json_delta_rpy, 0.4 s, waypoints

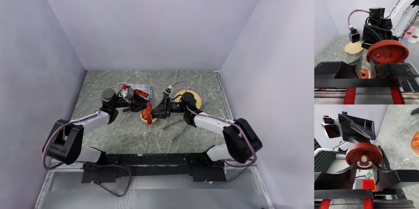R 202 10 231, 3 100 -4, 16 -5 -99, 49. L 263 38 229, 5 -100 5, -100 -5 2, 24. Camera -122 8 857, 52 -3 -85, -2 -100 2

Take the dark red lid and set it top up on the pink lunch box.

{"right": {"position": {"x": 0.6, "y": -0.9, "z": 0.0}, "rotation": {"roll": -0.1, "pitch": -0.4, "yaw": 0.0}, "grip": 0.45}, "left": {"position": {"x": -7.4, "y": 47.3, "z": -5.5}, "rotation": {"roll": 7.8, "pitch": 1.5, "yaw": 4.9}, "grip": 0.29}}
